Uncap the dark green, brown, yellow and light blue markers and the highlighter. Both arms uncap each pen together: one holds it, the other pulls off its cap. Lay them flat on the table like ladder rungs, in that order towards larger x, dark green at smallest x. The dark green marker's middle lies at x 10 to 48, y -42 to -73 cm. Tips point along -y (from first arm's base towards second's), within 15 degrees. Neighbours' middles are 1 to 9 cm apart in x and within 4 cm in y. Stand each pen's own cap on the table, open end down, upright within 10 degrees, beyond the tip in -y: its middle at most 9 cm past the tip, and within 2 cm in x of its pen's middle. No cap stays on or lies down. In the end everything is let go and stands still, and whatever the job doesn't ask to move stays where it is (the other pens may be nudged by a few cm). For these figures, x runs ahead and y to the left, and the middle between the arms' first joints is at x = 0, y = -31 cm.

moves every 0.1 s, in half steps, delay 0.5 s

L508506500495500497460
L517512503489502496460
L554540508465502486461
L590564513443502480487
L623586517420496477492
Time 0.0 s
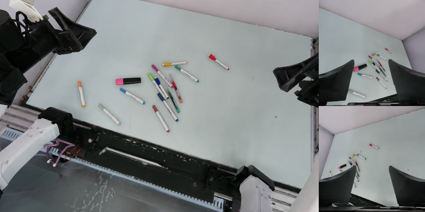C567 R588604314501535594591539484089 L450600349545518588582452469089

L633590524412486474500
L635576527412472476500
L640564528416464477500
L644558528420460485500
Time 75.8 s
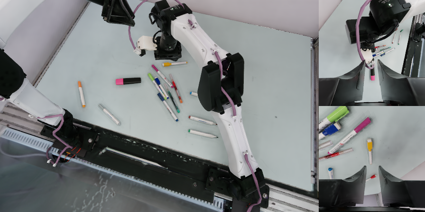C567 R517661374490597521488478597033 L485605365590543501507486401030

R529540511500498500500
R533532522
R531522533509498504500
R522510532511498506500
R508502529512498508500
R498504523512498508500
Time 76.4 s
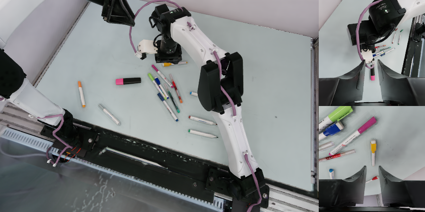C567 R519666372492598517487482598033 L485605365590543501507486401030

R494500520509498506500
R494496520509498506500
R494498520509498506500
R494504520509498506500
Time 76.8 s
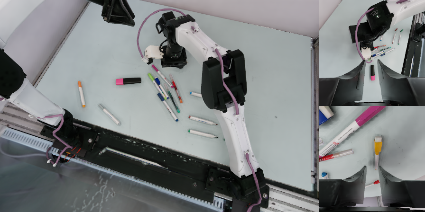C567 R524673372493599515487484598033 L485605365590543501507486401030

R494508520509500506500
R493512518507500507500
R493512518507500507500
R495512515505500507500
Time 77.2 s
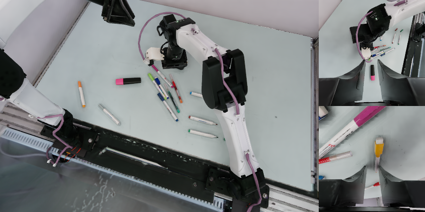C567 R525676373493599516486484598033 L485605365590543501507486401030

R494512513505500507500
R494512513505500507500
R494512513505500507500
R494512513503500507500
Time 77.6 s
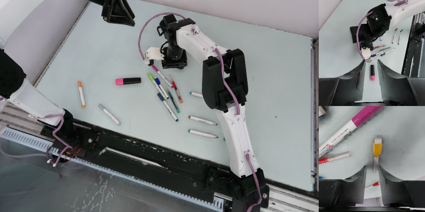C567 R525676374493598517486482597033 L485605365590543501507486401030

R494512513503500507500
R494512513503500507500
R494512513503500507466 L500500500500500500509
R494512513503500507466 L500500500500500500509
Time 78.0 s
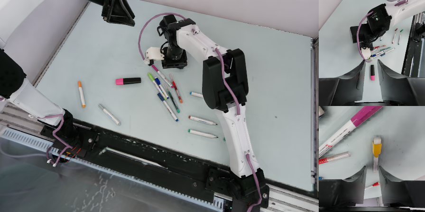C567 R525676374493598518486481597033 L485605365590543501507486401030

R494510511503500506477 L500500500500500500507
R498508509503500504492
R498508502500500502492
R500508500498500502492
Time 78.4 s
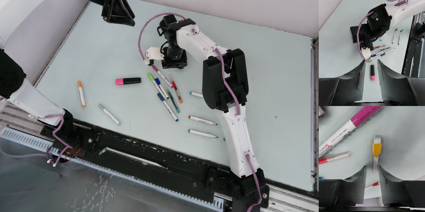C567 R525676374493598518486481597028 L485605365590543501507486401031

R500508498
R500508498
R500508498
R500508498
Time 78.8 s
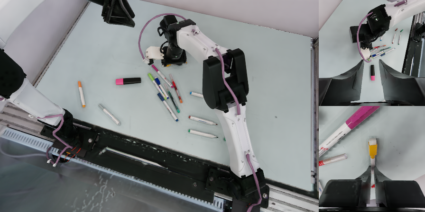C567 R524676375491598520487479597008 L485605365590543501507486401039

R500498498
R500488498
R500454498
R500422498
R505400495497502507492
R510386488498506511493
R534384463492516532493
R550370444488528553492
R565336433491538579492 L510500498
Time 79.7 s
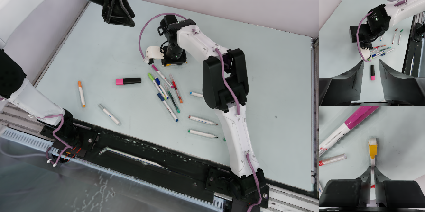C567 R524675376490598520487479597008 L485605365590543501507486401039

R567308434498546594493 L522500498500504500500
R555302439504546605493 L568502491500510500500
R541314437506540609493 L611504485498518500500
R527334438508532604492 L655506481498526500500
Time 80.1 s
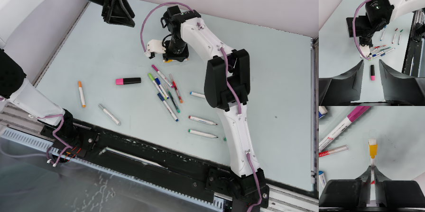C567 R526669374484598515491483598008 L485605365590543501507486401039

R519346439510524598493 L672504482498526500500
R502372457512514575493 L675504487500524500500
R488392472512506555493 L670504486500522500500
R475416486513498534493 L652510483500516500500
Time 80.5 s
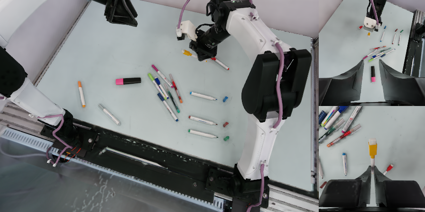C567 R543650363452586518521491597008 L489605365590543498504487401039

R471436487510496522492 L635518480498510500500
R475446486509496515493 L604528478
R479450488508498511493 L586530482
R482448489507498507493 L555520490
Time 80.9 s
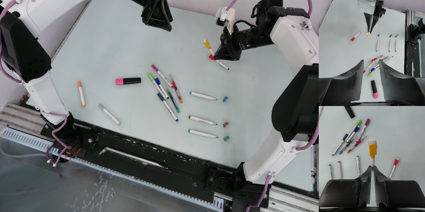C567 R551636356426561530539502592008 L517606361589543482487486402039

R484446491507498507493 L534508498
R486452490507498505492 L519498503
R491462494505498505493 L511494504
R493480497 L508496500
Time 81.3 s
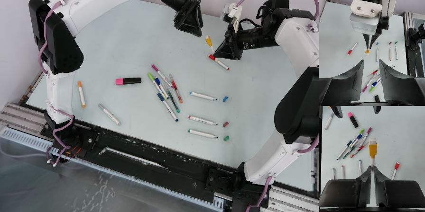C567 R550633355421553530539505592008 L538610358587543475479486403039

R496496499 L506498499
L506498499
R500506500 L506498497
R500506502 L506500497
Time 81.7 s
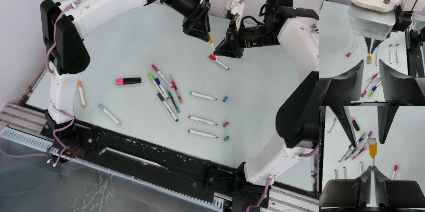C567 R549628354420550532539503592008 L543612357587543475480485403039

R500506502 L504500497
R501510504
R500512502
R502512502
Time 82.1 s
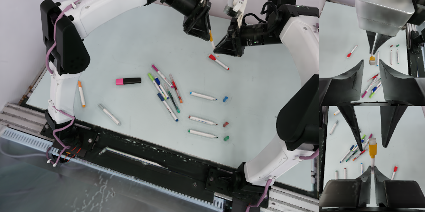C567 R548626354419549532538502592008 L543612357587543476481485403039

R502510502
R502510502
R502510502
R502508502
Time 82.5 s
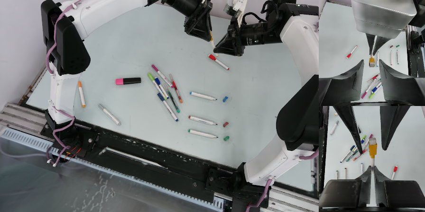C567 R548625354419549532538502593008 L544612357587543477481486403039

R502504502
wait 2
L498500500500500500461
L498500500500500500461
L498500500500500500474
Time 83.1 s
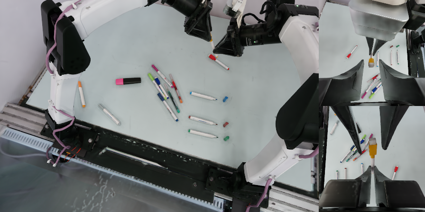C567 R548626354419549532538503592008 L544612357587543477481486403039

L498500500500502500487
L500500500500502500487
L500500500500502500487
hold
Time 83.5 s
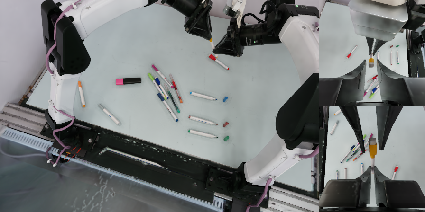C567 R548626354419549531538503592008 L544612357587543477481486403026

hold
hold
hold
R503512495498502498493
R506522491494502499493
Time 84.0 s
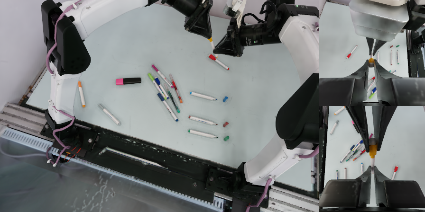C567 R548626354419549532538503592008 L544612357587543477481486403013

R510542480486504501493 L496492501
R514560467478506502493 L494482503
R516572458472506503492 L491458508
R523580449466510502493 L488432512505500493490
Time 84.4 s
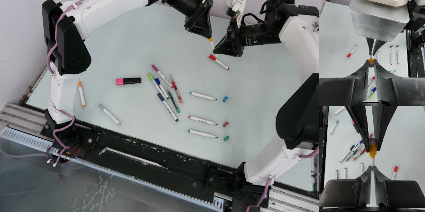C567 R548626354419549532538503592008 L544612357587543476481485403013

R527580448465510499493 L483404519508498490490
R528588444460510495493 L479386526510498486490
R518564454465510497493 L477402521508498488490
R509530472473510499493 L478466500
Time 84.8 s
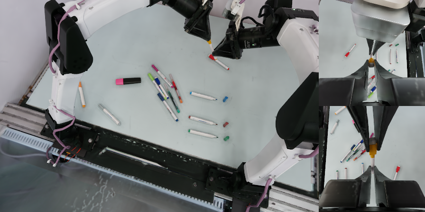C567 R547629353418549531538505592008 L544614357586545475481483403013

R503520475457520498492 L469554490483488528490
R501520471435532498493 L460596491479474541490
R496526466411546494493 L441634491480450557490
R496524466401558492492 L420642487488432565490
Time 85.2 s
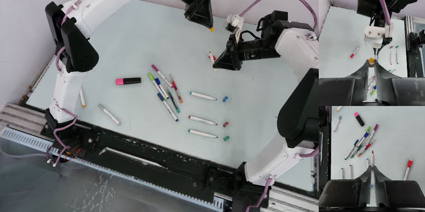C567 R550638348418550527541517590008 L543604360587543477481487403013

R491522463396564489493 L414624486504422562490
R491520461393570486493 L416612496517416558490
R493520463395576483493 L422610509524416552490
R495520462398580479493 L426614518528416550490
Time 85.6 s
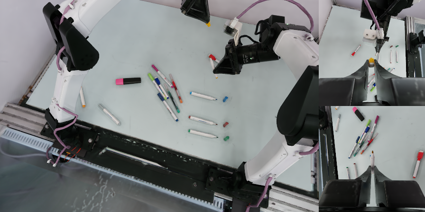C567 R551643345421556524548534581008 L539605361586548480486483402013

R495520462402584476493 L444582525527432536490
R495518464405586471492 L458548524525448522490
R494518467410588468493 L477504527522464506490
R494520467416590465492 L486486523516476499490
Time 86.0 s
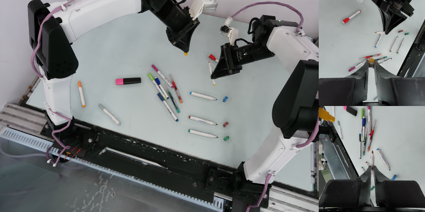C567 R550648341429569516568560543008 L526629355566575499522480405013

R496520466421592462492 L488482512512484498490
R497524464425596457492 L489482506510488498490
R498526458428598455492 L488482502510490498490
R498526456432598452492 L488482502508490499490
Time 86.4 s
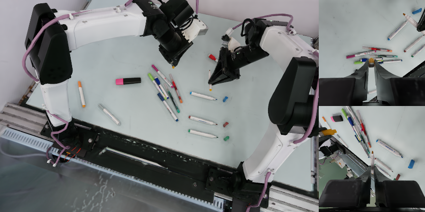C567 R549651336441581506580559488008 L518645355546587520548494413013

R500520457439600448492 L492484500507492497490
R502516459447602445492 L496490499504496497490
R504512458455602443492
R506508458462602440492 L500508500
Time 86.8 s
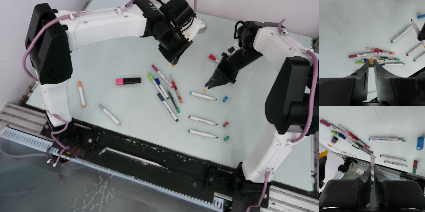C567 R547655333456590498572535440008 L518645357545586524552497415013

R507506460470600439492 L500508500
R511508461474600436492 L500508500
R514520465481584445492 L500508500
R519532470485570452492 L500508498
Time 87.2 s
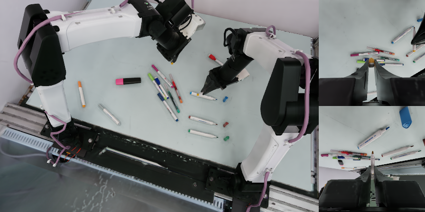C567 R545660329472595487543500410008 L517642357546584529555499417013

R524548475491548465492 L500508500
R522560488497530476493 L500508500
R519560494501518484492 L500508500
R516558497500510488492 L500506500
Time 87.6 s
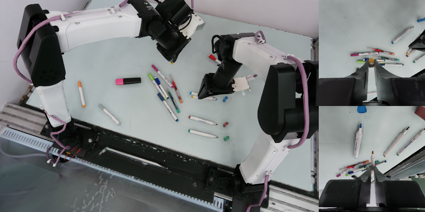C567 R542663326487597482505483402008 L517642357546584529556499417013

R513542495500506490492 L500508500
R513528493498504490492 L498506500
R513514491498502490492 L498506500
R512510490496502491492 L498506500
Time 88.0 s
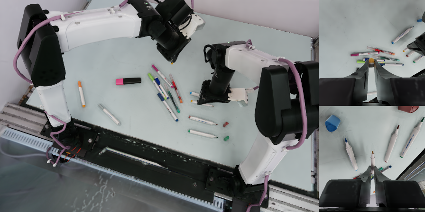C567 R543669323497597478476478405008 L517642357546584529556499417013

R513508485496502491493 L498504500
R513508485494502491492
R513508483494502491492
R513506483494502491492
